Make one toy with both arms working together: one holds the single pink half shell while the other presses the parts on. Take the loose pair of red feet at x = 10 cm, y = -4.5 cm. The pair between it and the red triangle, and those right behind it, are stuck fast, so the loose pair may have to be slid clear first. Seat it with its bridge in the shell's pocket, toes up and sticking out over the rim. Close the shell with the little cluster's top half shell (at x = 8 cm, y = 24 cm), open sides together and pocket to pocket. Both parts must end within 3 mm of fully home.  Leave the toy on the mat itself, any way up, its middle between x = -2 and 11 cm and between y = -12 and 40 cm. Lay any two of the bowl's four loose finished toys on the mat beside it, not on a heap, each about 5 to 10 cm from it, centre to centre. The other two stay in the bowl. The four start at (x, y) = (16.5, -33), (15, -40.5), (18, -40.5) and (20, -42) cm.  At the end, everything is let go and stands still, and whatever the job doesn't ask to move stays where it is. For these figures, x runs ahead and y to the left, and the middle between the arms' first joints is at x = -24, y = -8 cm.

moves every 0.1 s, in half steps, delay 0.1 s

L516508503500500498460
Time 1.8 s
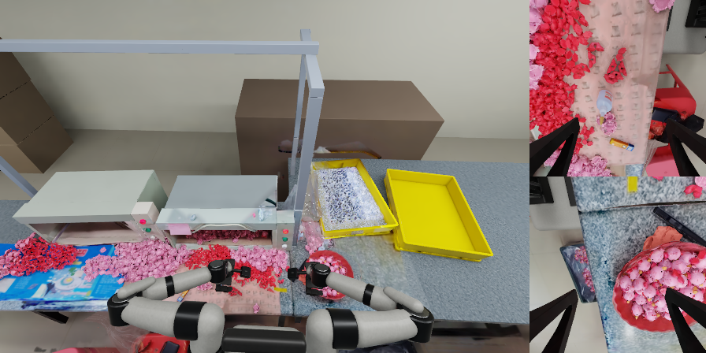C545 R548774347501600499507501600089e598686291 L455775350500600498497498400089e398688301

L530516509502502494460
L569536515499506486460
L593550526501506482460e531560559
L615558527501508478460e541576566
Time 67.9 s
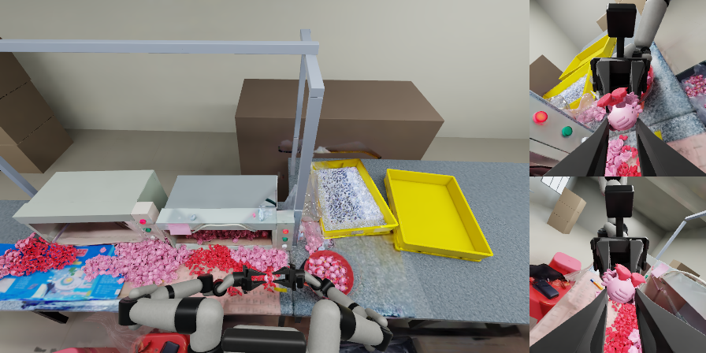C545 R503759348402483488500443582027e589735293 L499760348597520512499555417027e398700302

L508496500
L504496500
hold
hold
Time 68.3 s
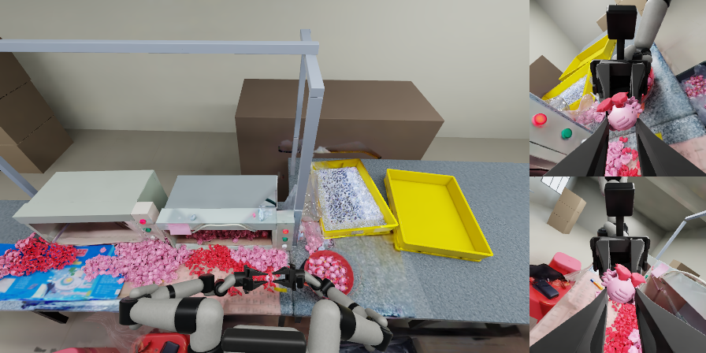C545 R503759348402483488500443582027e589735293 L500759348597520512499555417027e398701303

hold
L502500500500500502500
L506502500
L510504500
L514504499
L514504499
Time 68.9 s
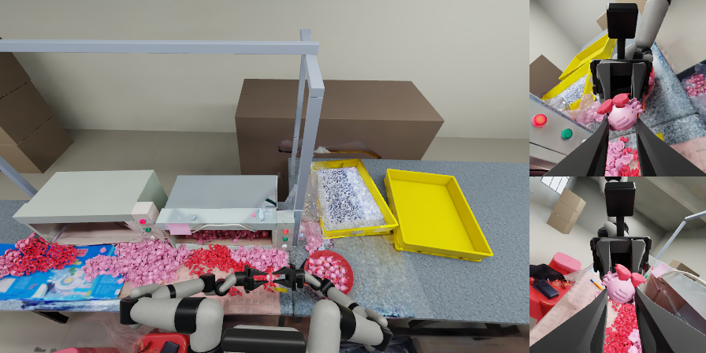C545 R503759348402483488500443582027e589735293 L501759349597521512498556417027e398701303

L514504499
L512504497
L510502496
R498498498 L508500496
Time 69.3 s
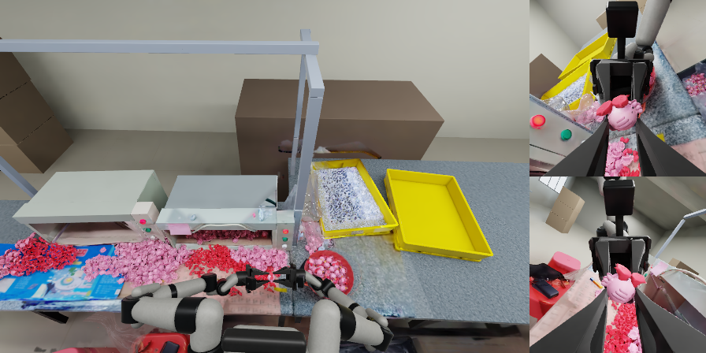C545 R503759349402483489500444583027e590735293 L502760349597522513498556417027e399702304

R498498498 L508500496
R496498498 L508500496
R496498498 L508500496
R498498498 L508500496
R498498498 L506500496
R496498498 L506500496
R496498498 L506500496
R498498498 L508500496498502500500
L508500494
R496498498 L510502494
R496498498 L512502491
R496498498 L512502491
R496496496 L512500491
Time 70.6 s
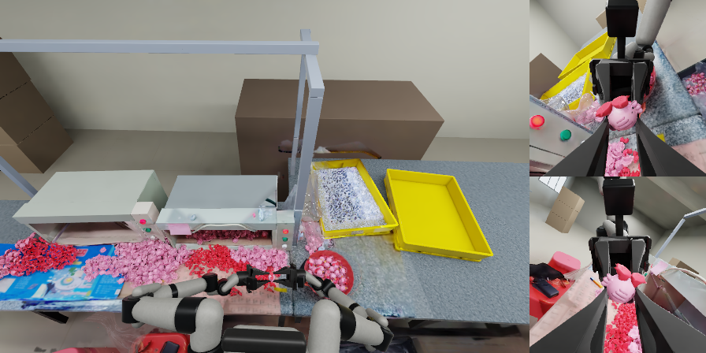C545 R504760349402483489501444583027e590735293 L503760349597522513498556417027e399702304

R496496496 L512498491
R494494496 L512498491
R494494498 L510498492
R494494498 L510498492
R494494496 L510498492
R494494496 L510498492
R494494496 L510498492
R494494496 L510498492
R494494498500498502515 L510498492
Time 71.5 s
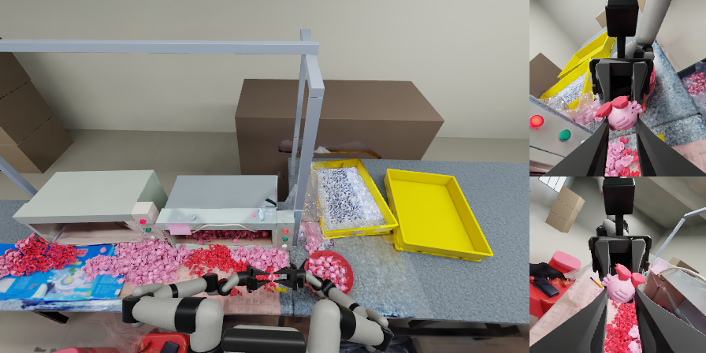C545 R504760349402483489500444583027e590735293 L503761349597522513498556417027e399702304

R494494498500498502515 L510498492
R494496496500498502510 L508500492
L498506498
L494506500
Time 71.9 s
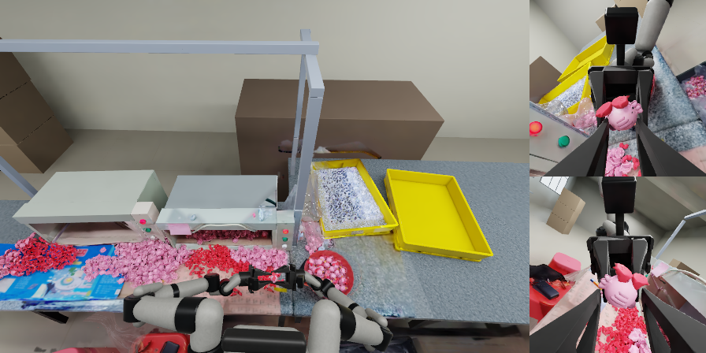C545 R503759348402482488500444583041e589735293 L505759348597521512498556417027e400703305

L494506500
R514502501 L496504500
R524504503
R555514513496506492500 L490502502
R581524518491510482500 L482500503
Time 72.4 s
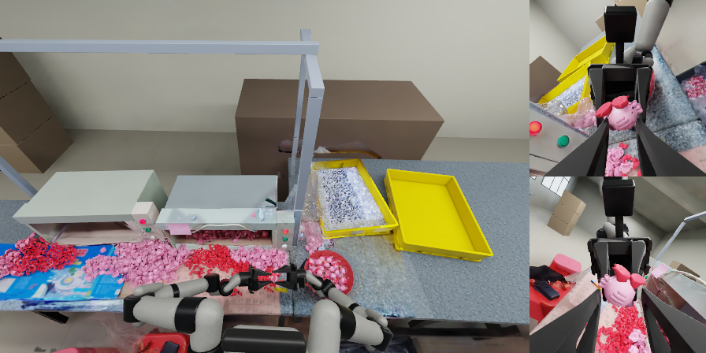C545 R505759349402482488500444583041e591733293 L505760348597521512498555417027e399702304

R594534530478526457500 L470512499499500516500
R592538538463538438500 L458526500500500534500
R592536536459544428500 L458546498499502556500
R594530540460544428500 L470554493497504568500
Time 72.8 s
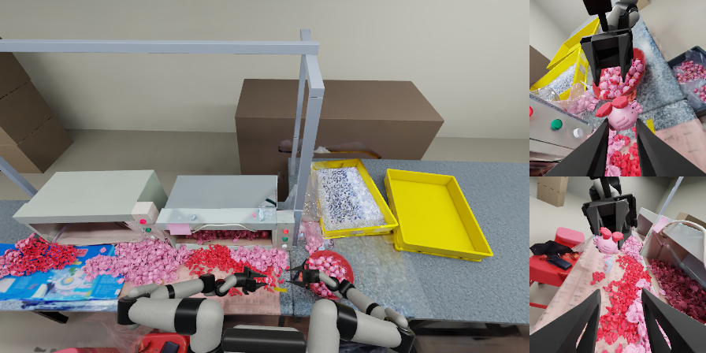C545 R521767354401513507502463593041e599716288 L498766348592538512489553416027e398697302

R590530538462542428500 L473562489496506574500
R588526540463544430500 L477560489496508574500
R586522540461544432500 L480560493496508574500
R584520540461542434500 L485556489495510572500
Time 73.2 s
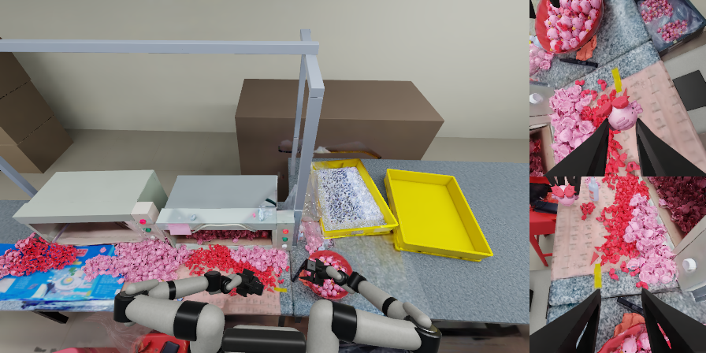C545 R539775361427564522519488597041e602693284 L490780346559580507464534413027e401691304

R580520538463542434500 L487558489495510570500
R570520537463540436500 L489560488495512570500
R564520539463540436500 L496570492497510556500
R568522545461540436500 L496578498498508542500
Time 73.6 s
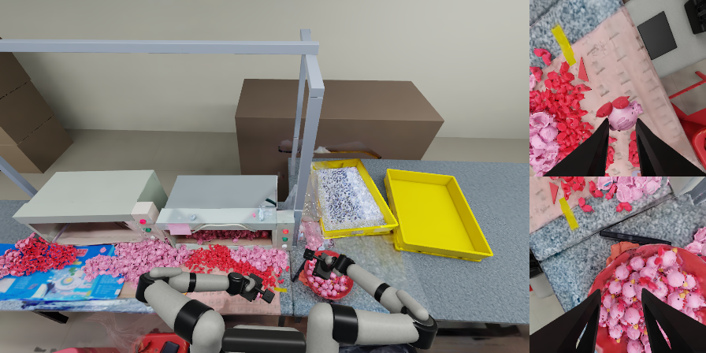C545 R557782365473595513546501589041e600692290 L486794342514599500449507414027e411695317

R542534538476526457500 L502572498499504520500
R507546524491510480500 L506566492498502506500
R498546502496502494500 L508544496
R510536498 L504528502
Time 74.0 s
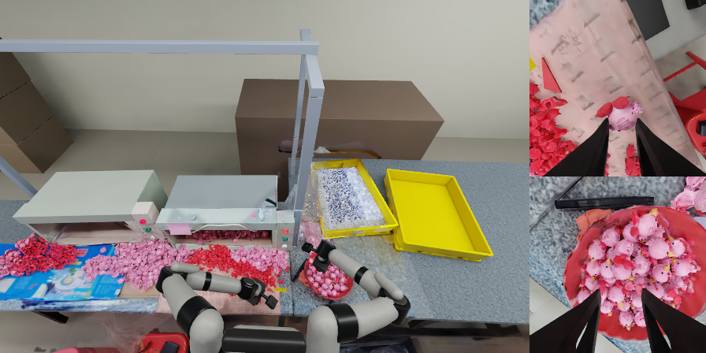C545 R563788371499600500559501580041e593700305 L484807341499600498447498415027e420703325

R508516502 L508512504
R506506506 L508508504
R504502506 L506504504
R506502506 L506504504
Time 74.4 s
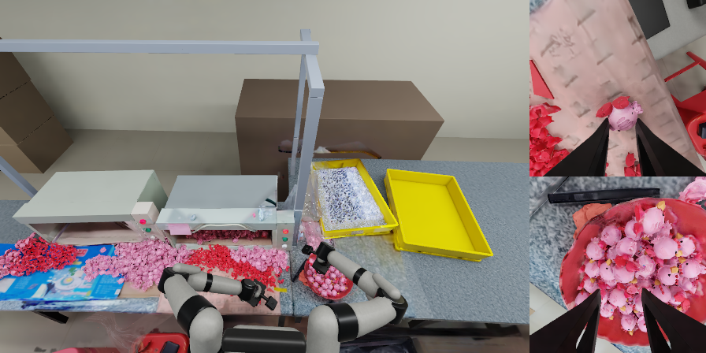C545 R564791370500600499560501580041e593703305 L484810341499600498447498415027e420705325

R506502506 L506504504
R508502506 L506504504
R504502504 L506504504
L506504504
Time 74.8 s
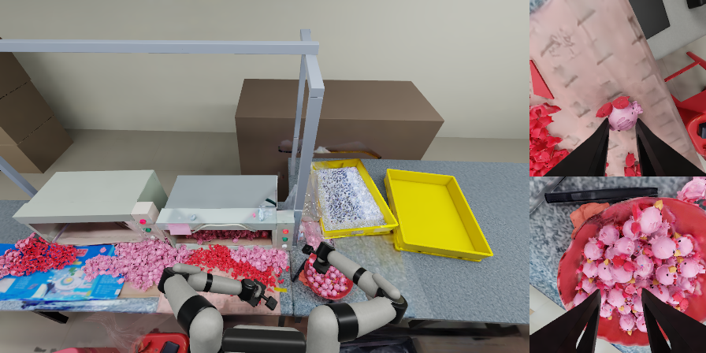C545 R565792371500600500560500580041e593703306 L484810341499600498447498415027e420705325

L506504504
L506504504
L506504504
R500504502 L506502504
R500510502 L506500504
R500524502 L506500504
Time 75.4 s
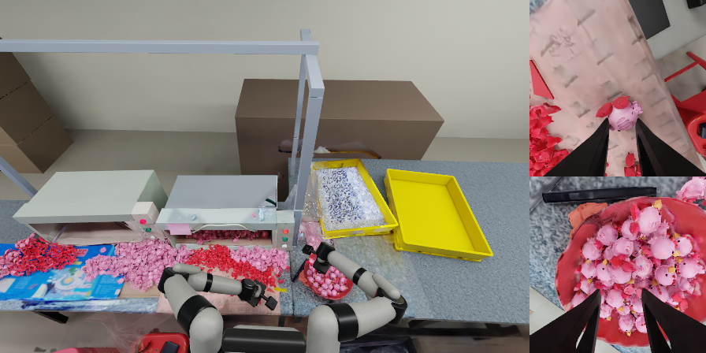C545 R565792371500600500560500580041e593703306 L484810341499600498447498415027e420705325

R498534502 L506498504
R498534500 L506498504
R496526500 L506500504
R498520502 L506500504
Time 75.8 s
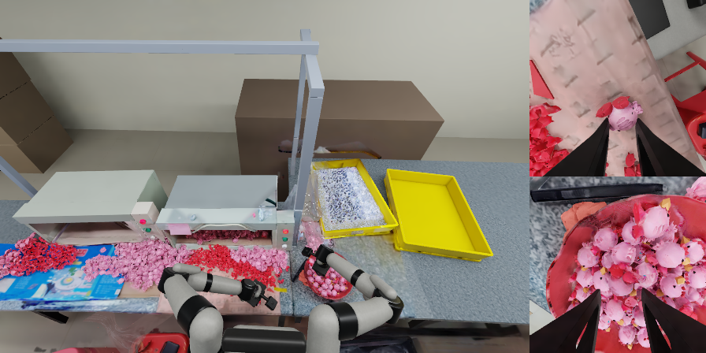C545 R565798371501600499560500580041e592707306 L484810341499600498447498415027e420705325

R500516504 L506498504
R498512502 L506498504
R498506504 L506498504
L506500504
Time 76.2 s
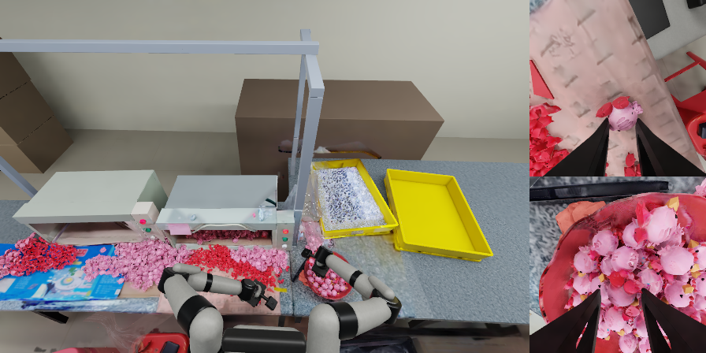C545 R565802371501600499560500580041e591709307 L484810341499600498447498415027e420705325

L506500504
L506498504
L506498504
L506498504
L506500504
L506500504
L506498504
R500500498 L506496504
L506494504
L504494506
L504496504
L506496504
L506496504
L506496504
L504496504
L504496504
L502498506
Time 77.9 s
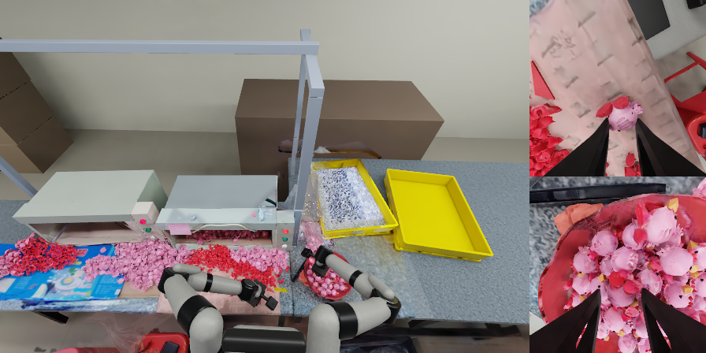C545 R565802372501600500560500580041e591709307 L485809341499600499447498415027e420705325

L502498504
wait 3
R500500500500500500495 L500500500500502500524
R500500500500502500495 L500500500500502500524
R500500498500502500492 L500500502500500500517
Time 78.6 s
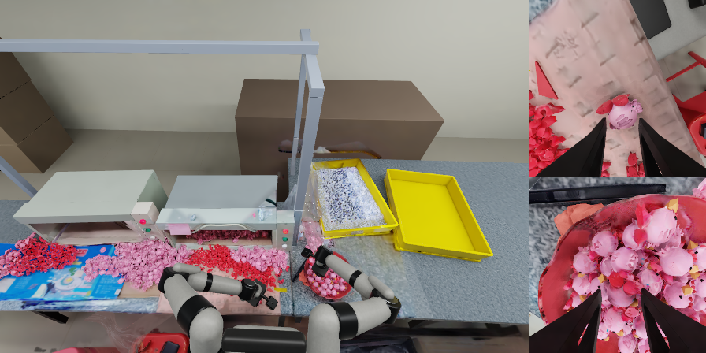C545 R565802372500600500560500580038e591709307 L485809342499600499446499416040e420705325

R502498500500500500492
R500498498500500500492 L498488498
R502498500500500500492 L498472496
R500498500500500500492 L496434498
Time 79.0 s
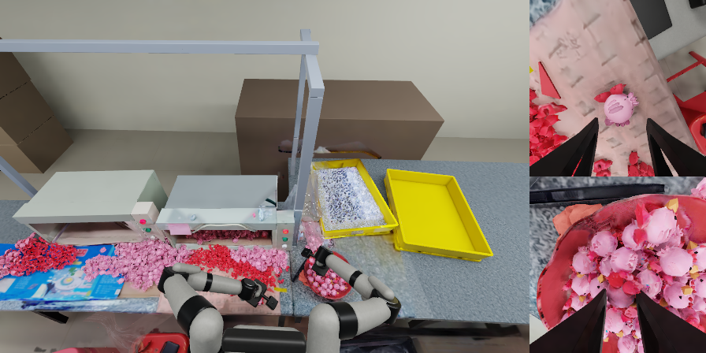C545 R565802372501600500560499580030e591709307 L486808342500600500445500416049e420703325

R500498500500500500495 L490410498
R500488500500500500495 L458402500498492502500
R498478498500500500506 L428406505498488502500
R498450500 L378434506498484504500
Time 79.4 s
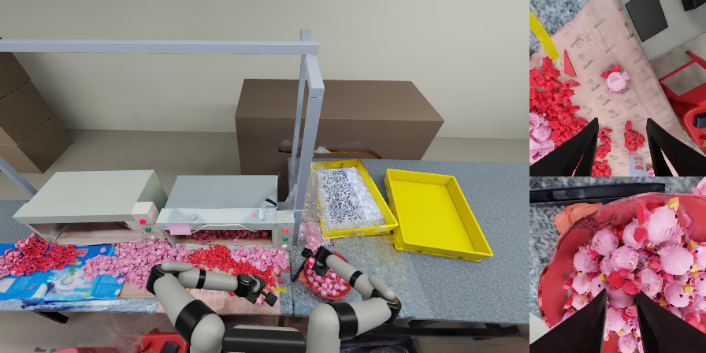C545 R565801371501600500560499580029e592708307 L482791341501600500447500415049e414691319

R498430500498498500500 L354456505500482502500
R461436482500476500500 L338472498498478504500
R422454462500454498500 L340472498498480502500
R381484442500436500500 L344470503500482502500
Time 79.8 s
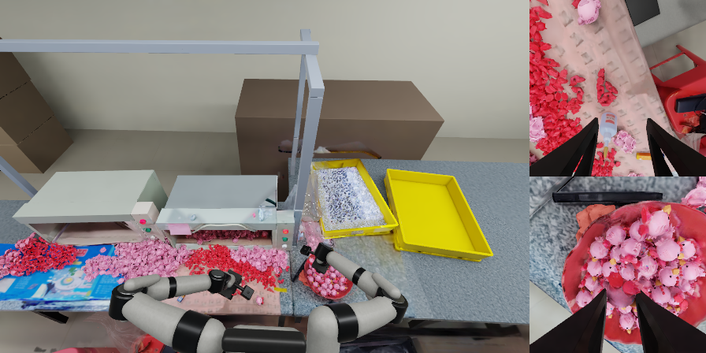C545 R560790369501600500552500585029e592701306 L456782342501600500456500410049e403676299

R369496442502430502500 L334472502500480504500
R361498443502426502500 L350476497498480504500
R361498443502426502500 L370478496498482502500
R357498443502426502500 L412482498498488502500
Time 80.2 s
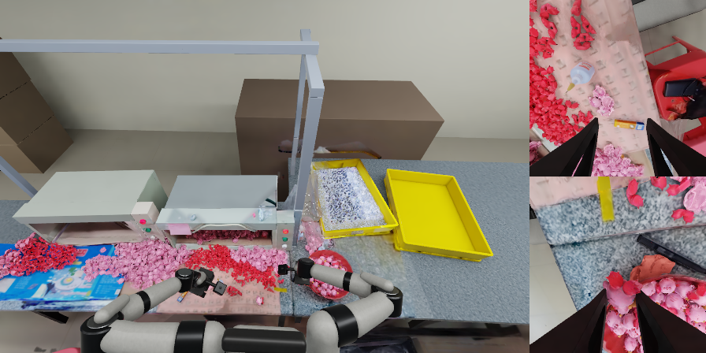C545 R535791355501600499507501600029e588698309 L428777342501600500466500406049e399669280

R357500441502424502500 L444486501498492502500
R379524450502436502500 L478494497
R402548461502450502500 L492496498
R451574480502474500500 L494498498
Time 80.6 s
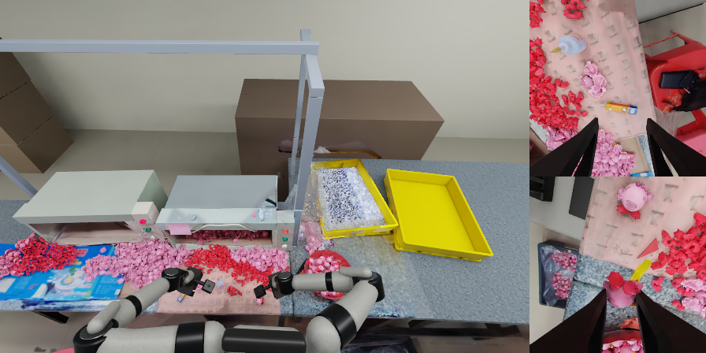C545 R509794344500600500461500592029e578699318 L419775343500600500469500405049e399668275

R482588491500490500500 L496498498
R498566498 L494498498
R498538496 L496498498
R492514498 L496498498
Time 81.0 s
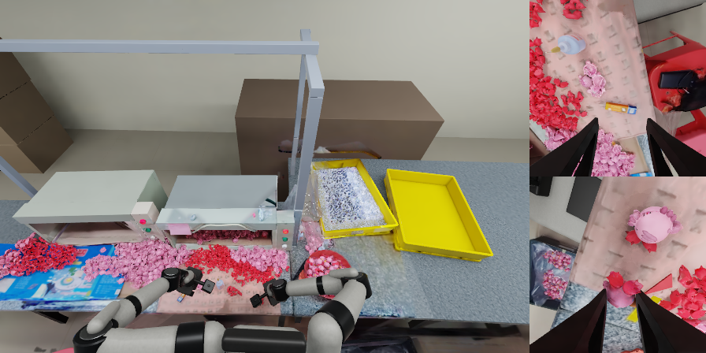C545 R506807341501600499455501589029e573708322 L419775342500600500470500405049e399668275

R496510504
R500508502
R500504502
R498502502
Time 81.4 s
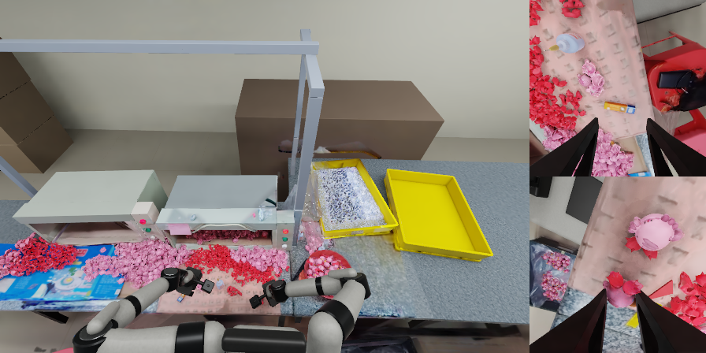C545 R505808341500600499454500589029e572709322 L418775342500600499470499405049e399668275

R500504502
R500504502
hold
hold
hold
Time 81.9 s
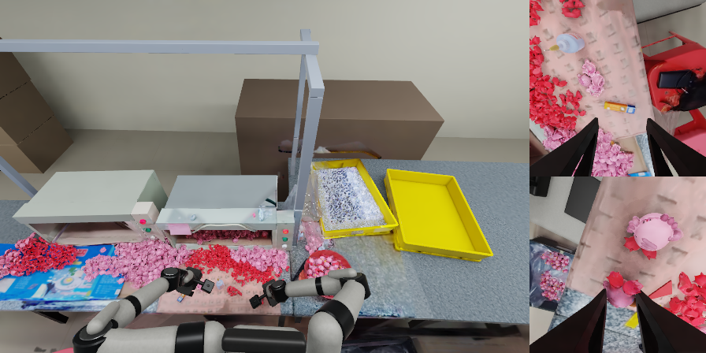C545 R505809342500600500454500589029e572709322 L418775342500600499470499405049e399668275

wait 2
R502498502500490500500
R502498502500480500500
R506494508500458498500
R511490516502440498500
R513490517502430498500
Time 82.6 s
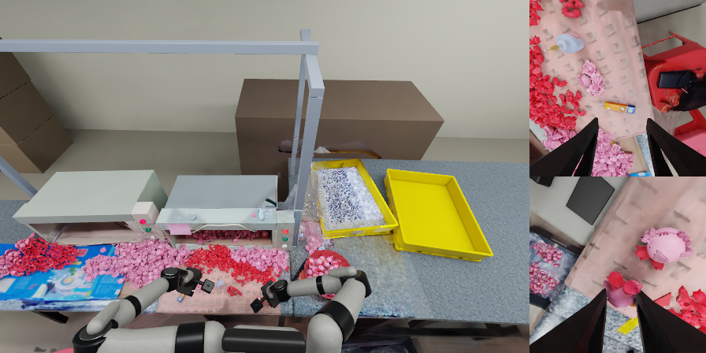C545 R505809341498600499435500576029e572705322 L418775342500600499470499405049e399668275

R513492519504428498500
R513496517504436496500
R509498514502442498500
R505498512502460498500
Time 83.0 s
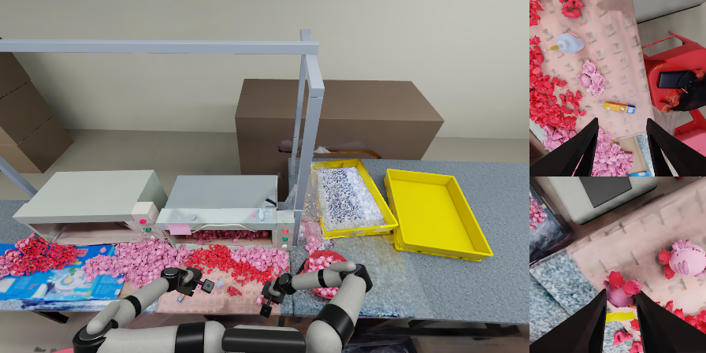C545 R506809342499600499407500537029e570698323 L418775342500600499470499405049e399668275

R504498510502476498500
R500496506502490500500
R500496506
R502496506
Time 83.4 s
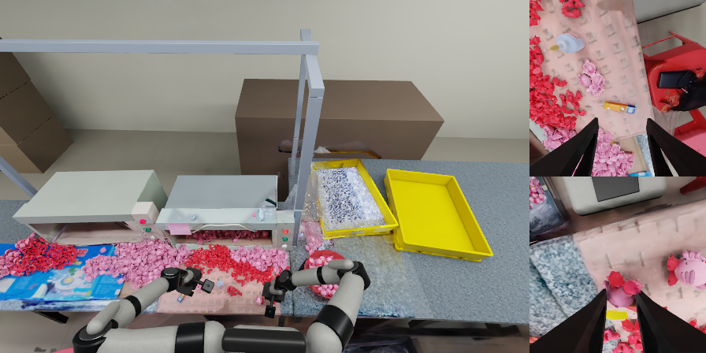C545 R507809343500600499402500522029e569696324 L418775342500600499470499405049e399668275

R502496506
R500496506
R500496504
hold
hold
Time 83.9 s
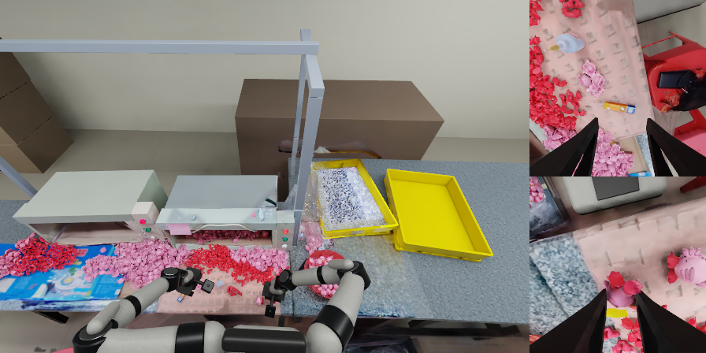C545 R507809344500600500402500522029e568696324 L418775342500600499470499405049e399668275

hold
R500500500500500500514
R500500500500500500511
R500500500500500500506
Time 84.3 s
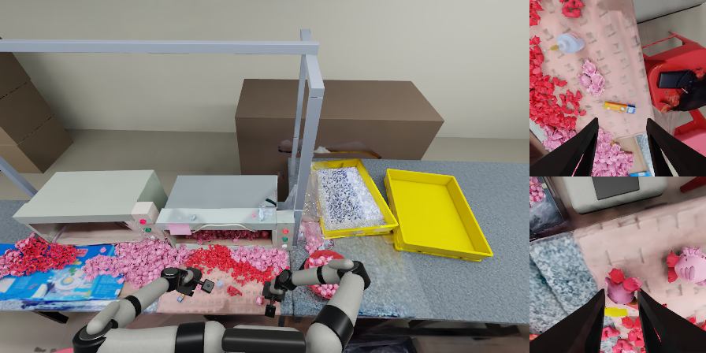C545 R507809344500600500402500522036e568696324 L418775342500600499470499405049e399668275

hold
R500486500
R500472500
R504438502
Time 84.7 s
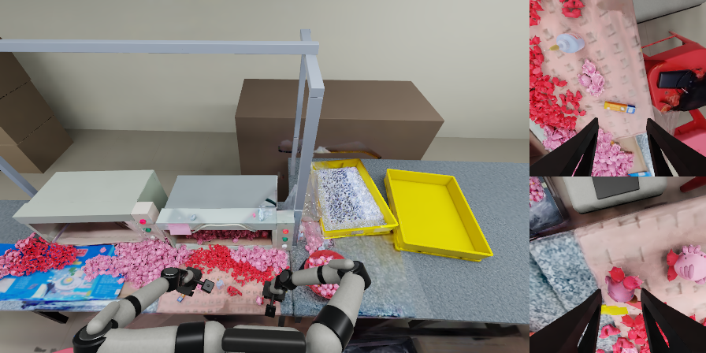C545 R507807344500600501402500521040e569694324 L418775342500600499470499405049e399668275

R510414502
R559424525500496500500
R610450541500492500500
R647476551500494498500
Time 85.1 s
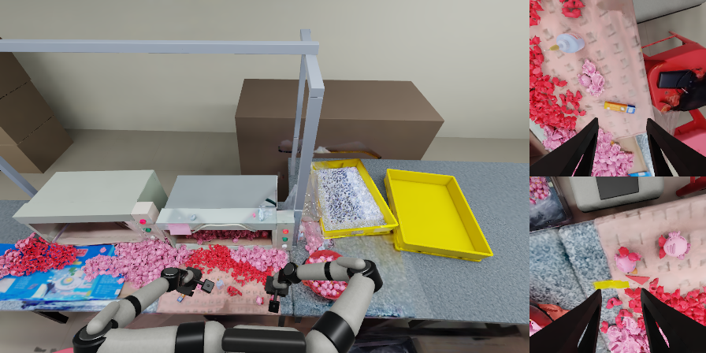C545 R513794345498600499402499517040e574684319 L418775342500600499470499405049e399668275

R649484553502492498500
R642488547502490498500
R640488547500490500500
R639486551502490500500
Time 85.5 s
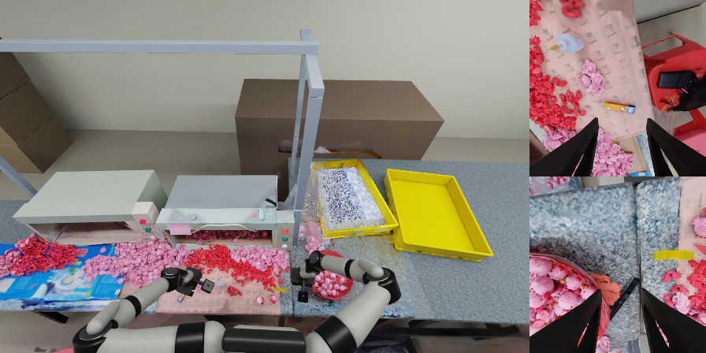C545 R542791354499600499400500510040e581678311 L418775342500600499470499405049e399668275

R639486551502490500500
R638492541498490500500
R636494540498490500500
R599514527498494500500
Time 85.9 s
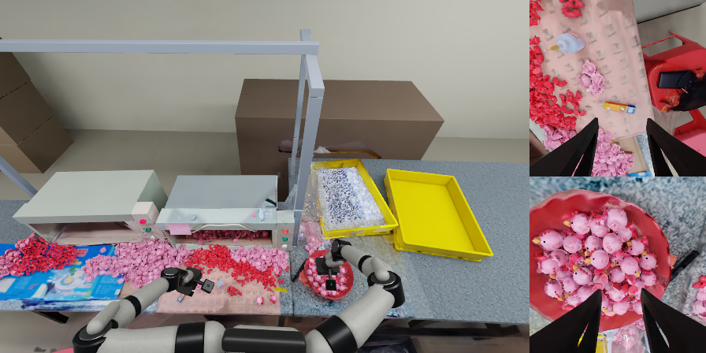C545 R570787365500600501400500501040e583679309 L418775342500600499470499405049e399668275

R561536517498496500500
R516542501
R496536496
R494516500
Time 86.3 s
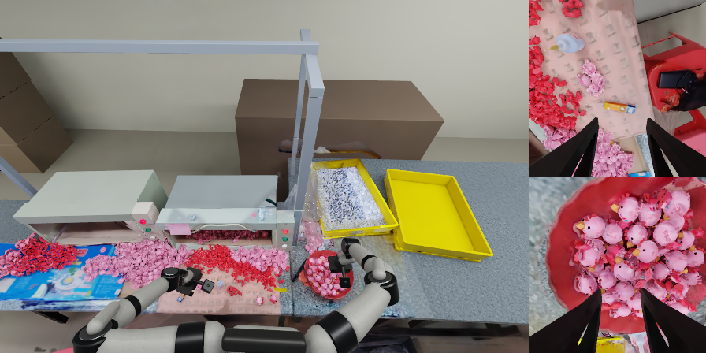C545 R582792368501600500400501498040e583684312 L418775342500600499470499405049e399668275

R498506504
R498502502
R498502502
R498502502
R498502502
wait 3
